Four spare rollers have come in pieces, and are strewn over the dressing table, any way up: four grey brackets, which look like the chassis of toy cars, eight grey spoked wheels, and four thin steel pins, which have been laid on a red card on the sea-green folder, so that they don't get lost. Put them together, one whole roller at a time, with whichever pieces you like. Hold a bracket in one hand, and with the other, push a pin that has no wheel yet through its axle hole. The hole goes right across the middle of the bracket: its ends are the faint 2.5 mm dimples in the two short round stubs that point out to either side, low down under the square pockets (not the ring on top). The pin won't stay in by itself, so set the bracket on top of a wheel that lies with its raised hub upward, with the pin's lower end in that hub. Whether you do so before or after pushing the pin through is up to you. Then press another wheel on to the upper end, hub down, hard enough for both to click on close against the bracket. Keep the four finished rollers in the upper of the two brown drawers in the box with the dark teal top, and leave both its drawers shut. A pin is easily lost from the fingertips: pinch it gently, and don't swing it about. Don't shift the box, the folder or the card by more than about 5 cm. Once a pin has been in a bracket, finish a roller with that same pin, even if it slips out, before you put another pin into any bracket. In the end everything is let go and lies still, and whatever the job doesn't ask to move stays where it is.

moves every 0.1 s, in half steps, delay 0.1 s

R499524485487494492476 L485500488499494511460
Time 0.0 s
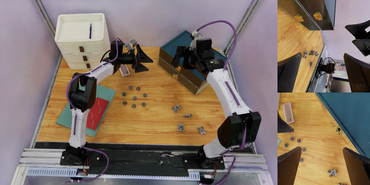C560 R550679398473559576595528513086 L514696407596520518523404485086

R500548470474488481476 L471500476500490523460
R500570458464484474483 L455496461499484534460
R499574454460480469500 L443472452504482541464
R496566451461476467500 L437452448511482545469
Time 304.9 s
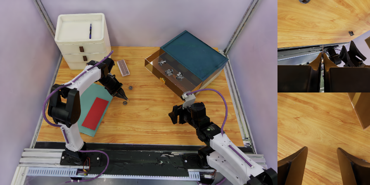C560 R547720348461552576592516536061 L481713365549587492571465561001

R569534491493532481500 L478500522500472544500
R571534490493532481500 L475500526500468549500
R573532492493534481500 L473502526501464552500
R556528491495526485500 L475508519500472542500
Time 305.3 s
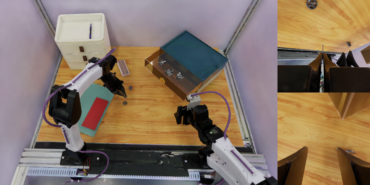C560 R554722348473555579596511525061 L479712368535594498568476569001

R551528493495526487500 L473512520497472541500
R546530493495524487500 L474516517497474539500
R546532493495524487500 L477516520497476539500
R540528493496520489500 L482522515497482533500
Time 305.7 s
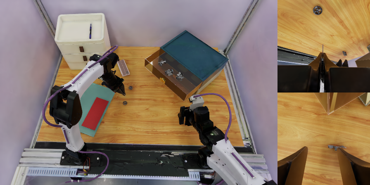C560 R559724347482555581598507517061 L476710370522597502562484577001

R537522496497518491500 L483528512494484532500
R535520496499518490500 L481528511493486530500
R537522496499518490500 L482522515496484531500
R535522496499518490500 L484522514496484531500
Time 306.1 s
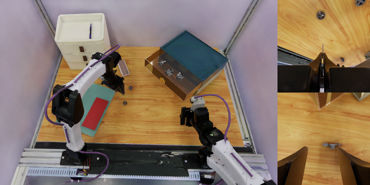C560 R561726347487557581599505512061 L475710371514599501558491581001

R535520496501518491500 L484520514498484530500
R530512500502516493500 L484522510496488527500
R525508500502514493500 L486524509497492522500
R520504504502512495500 L487524506496496520500
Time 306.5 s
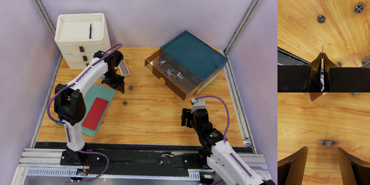C560 R564729346491558581600503508061 L474710372508600502553495584001

R518502502502510495500 L490522508498498518500
R516502503503510497500 L492520507499500515500
R515502501502508495500 L494520506499500515500
R513504502501508497500 L494518506498500513500
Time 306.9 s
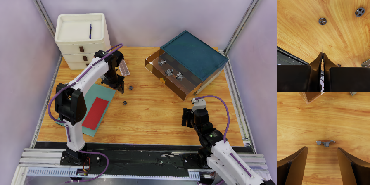C560 R565729347494557582600502506061 L474711372504600501553497585001

R509502501 L496512506499500509500
R504502501 L495504504
L496498499
hold
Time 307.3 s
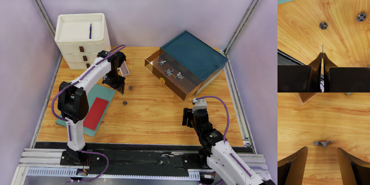C560 R566729347497557582600501503061 L473713373500600500553500585001

hold
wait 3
R501514508
R501524515500498500500
R501524515
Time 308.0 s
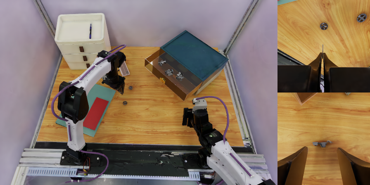C560 R567731347498557582600501502061 L473713373499600500553500585001

R495520516502494499500
R490506520506492500500
R489506523506492500500
R490504520506492500500
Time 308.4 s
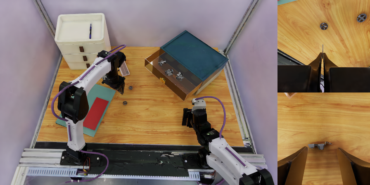C560 R567735349498559581600501501061 L473713373499600500553500585001

R493506517506492500500
R493504517506492500500
R493504517506494500500
R491502516506492498500
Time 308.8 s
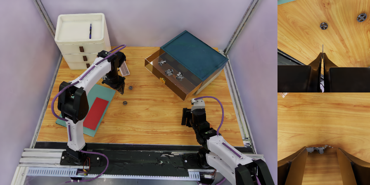C560 R567737350498558581600502501061 L473713373500600500553500585001

R491500511504494499500
R493500505502494499500
R495504498499494498500
R494504496499494498500
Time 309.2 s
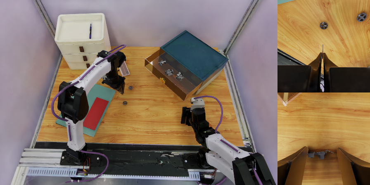C560 R567737352498557582600502501061 L473713373500600500553500585001

R494504496499494498500
R497504497497494499500
R499504496
R499504496
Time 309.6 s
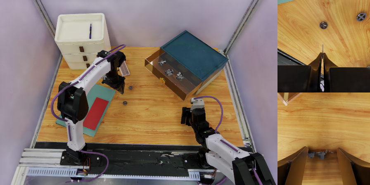C560 R566737352497557582600501503061 L473713373500600500553500585001

R497502497
R499504496
R499502496
R499502496
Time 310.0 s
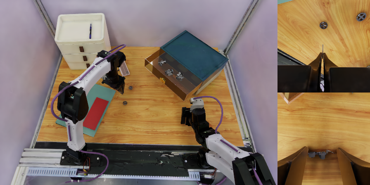C560 R566737352497557582600501504061 L473713373500600500553500585001

R499502496
R501502497
hold
hold
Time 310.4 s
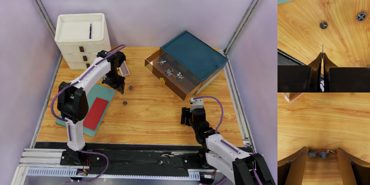C560 R566737352496557582600501504061 L473713373500600500553500585001

R501502497499502498494
R502502499499500498494
R502502499499500498488
R502502499500502500488
R499502498500500500488
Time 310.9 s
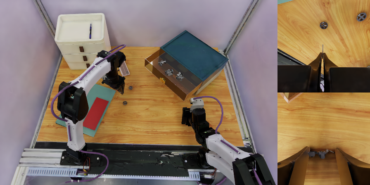C560 R567738352497557582600500504049 L473713373500600500553500585001

R497502499498500501488
R500502500498500501488
R500502500500500500494
R500502500500500500494
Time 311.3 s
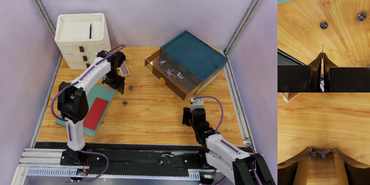C560 R567738352497557582600500504047 L473713373500600500553500585001

R497480499501500502494
R499462498501500502504
R490434501
R479404512
